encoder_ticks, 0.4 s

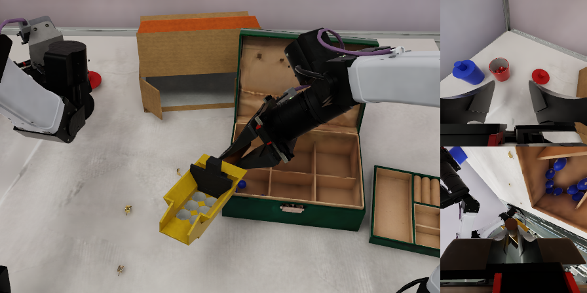R joints 27 96 61 -29 -46 64, 242 -20 133, -5 78 -62, -45 -57 -68, 18. L joints -13 111 49 44 -47 -12, 470 333 86, 78 59 -21, 60 -80 -2, 79. Camera -246 -5 699, 67 0 -74, 1 -100 1
2350,3143,2745,1719,1527,2776,18,1897,3307,2600,2545,1518,1911,79

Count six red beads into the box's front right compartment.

2350,3143,2745,1719,1527,2776,5,1892,3440,2609,2762,1329,1920,82
